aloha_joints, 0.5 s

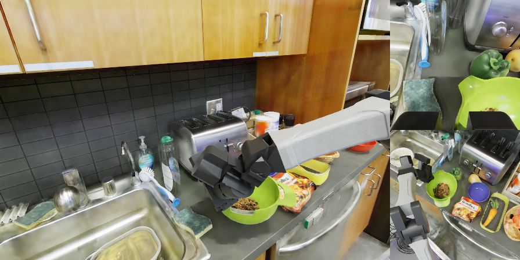R joints 50 134 112 -36 43 35, 423 347 87, 78 -15 -61, -5 -98 17, 5. Camera 79 613 469, 80 -49 -34, -54 -84 -7
[0.867, 2.338, 1.960, -0.629, 0.752, 0.611, 0.07]

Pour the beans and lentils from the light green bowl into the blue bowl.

[0.617, 2.001, 1.692, -0.428, 0.275, 0.606, 0.00]
